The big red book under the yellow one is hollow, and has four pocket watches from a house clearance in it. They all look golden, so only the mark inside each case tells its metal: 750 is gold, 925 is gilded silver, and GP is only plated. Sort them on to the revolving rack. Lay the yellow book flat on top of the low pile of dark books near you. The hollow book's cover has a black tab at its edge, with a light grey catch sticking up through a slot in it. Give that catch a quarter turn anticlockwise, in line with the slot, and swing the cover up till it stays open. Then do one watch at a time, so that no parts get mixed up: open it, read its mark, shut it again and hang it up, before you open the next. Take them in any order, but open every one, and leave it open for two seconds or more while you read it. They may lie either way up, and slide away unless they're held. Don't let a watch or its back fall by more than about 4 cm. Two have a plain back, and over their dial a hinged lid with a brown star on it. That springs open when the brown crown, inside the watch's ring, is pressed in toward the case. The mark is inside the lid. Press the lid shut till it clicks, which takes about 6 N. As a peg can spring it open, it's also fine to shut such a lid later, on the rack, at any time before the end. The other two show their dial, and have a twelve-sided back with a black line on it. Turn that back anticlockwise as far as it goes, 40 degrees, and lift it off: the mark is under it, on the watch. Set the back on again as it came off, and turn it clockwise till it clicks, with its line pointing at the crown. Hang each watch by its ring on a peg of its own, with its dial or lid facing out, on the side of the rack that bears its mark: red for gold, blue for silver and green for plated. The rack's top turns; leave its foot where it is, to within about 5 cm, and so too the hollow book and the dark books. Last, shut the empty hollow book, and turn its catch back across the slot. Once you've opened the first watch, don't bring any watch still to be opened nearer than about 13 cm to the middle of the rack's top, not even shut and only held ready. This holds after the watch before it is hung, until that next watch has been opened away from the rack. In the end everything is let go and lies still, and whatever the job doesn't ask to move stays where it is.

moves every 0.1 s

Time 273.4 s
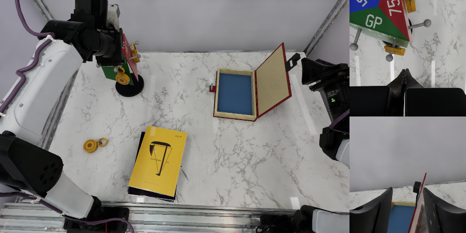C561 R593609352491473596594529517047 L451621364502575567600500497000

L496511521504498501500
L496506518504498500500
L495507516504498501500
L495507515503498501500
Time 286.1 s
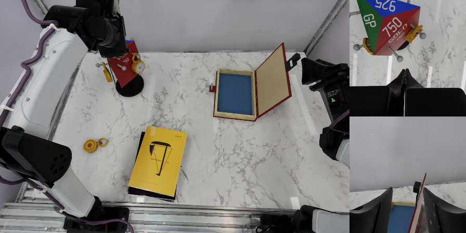C561 R593609352491473596594529517047 L453613366495572569600499508000

L499503502
L499503502
L500503502
L500503502
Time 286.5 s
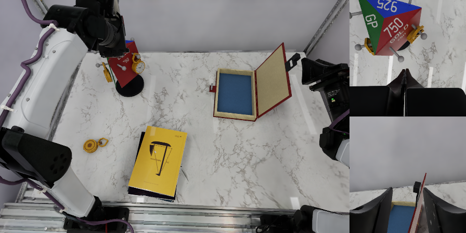C561 R593609352491473596594529517047 L453613366494572569600500509000

L501504502
L501504501
L501503501
hold
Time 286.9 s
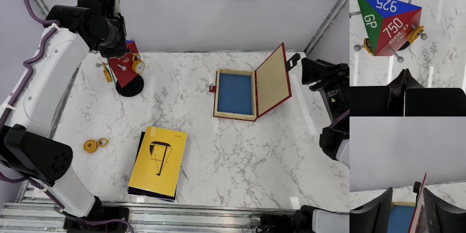C561 R593609352491473596594529517047 L453614367494572569600500509000

hold
hold
L485501476491510503500
L471503452481520506500
L460505435477528508500
